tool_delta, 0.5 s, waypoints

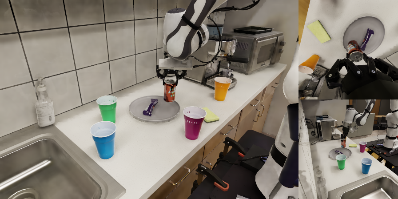R 101 374 903, 1 96 28, -100 0 4, 58. Camera 654, 0 46 89, 100 0 0

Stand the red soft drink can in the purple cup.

R505496482500503498487
